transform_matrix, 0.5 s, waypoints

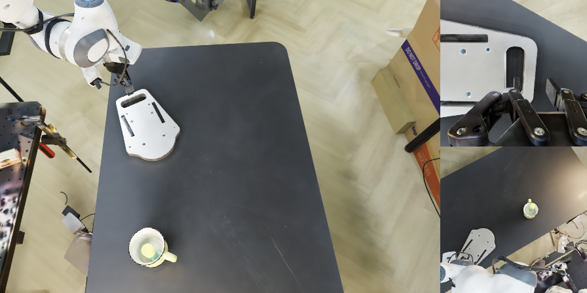R 417 394 64, 0 0 -100, -43 90 0, 37. Camera 691 -291 907, 3 46 -89, 100 -7 0
matrix: -0.904 -0.428 0.000 0.417 -0.428 0.904 -0.001 0.394 0.000 -0.001 -1.000 0.064; gripper: 0.037

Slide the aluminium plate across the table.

matrix: -0.905 -0.426 -0.001 0.416 -0.426 0.905 -0.001 0.396 0.001 0.000 -1.000 0.014
